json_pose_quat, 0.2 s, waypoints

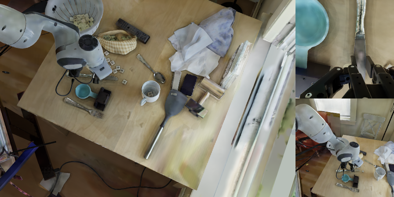R 579 -48 25, 0 -1 -100, 49 87 -1, 22. Camera 572 -611 1395, 12 26 -96, 92 -39 1
{"arm": {"position": [0.579, -0.048, 0.025], "rotation": [0.002, 0.253, 0.968, -0.004], "gripper": 0.022}}

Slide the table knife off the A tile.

{"arm": {"position": [0.578, -0.049, 0.017], "rotation": [-0.001, 0.253, 0.967, -0.004], "gripper": 0.000}}
